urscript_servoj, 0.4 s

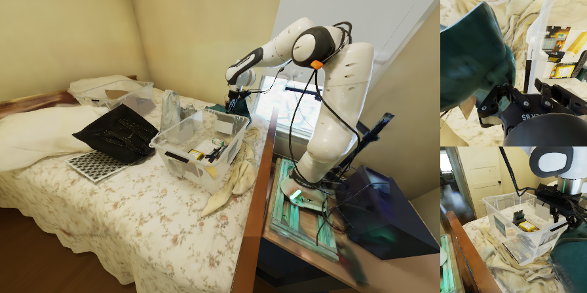R joints -26 21 -7 -107 13 130 -40, 558 -330 258, 13 8 -99, 1 100 8, 62. Camera 223 556 679, 31 -72 -63, -89 -44 7
servoj([-0.4612, 0.3718, -0.1246, -1.8640, 0.2276, 2.2697, -0.6910])
rq_move(74)

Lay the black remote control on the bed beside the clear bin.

servoj([-0.4364, 0.3404, -0.1199, -1.8548, 0.2159, 2.2343, -0.6495])
rq_move(75)
